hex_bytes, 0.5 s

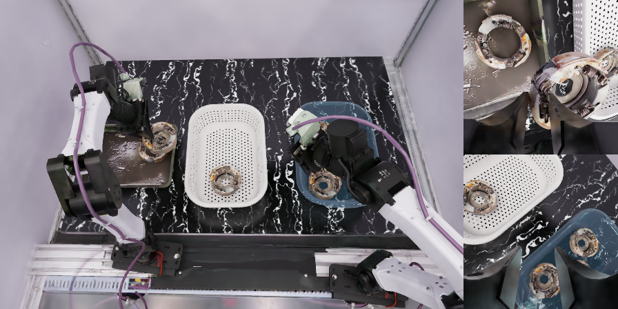R 133 708 399, -54 50 68, 65 -26 71, 41. L -284 807 511, 33 89 30, 94 -29 -16, 25. Camera 973, -4 88 48, 100 4 0

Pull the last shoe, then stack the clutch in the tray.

7FF80280280080080086679565A8AF85785670CFFF
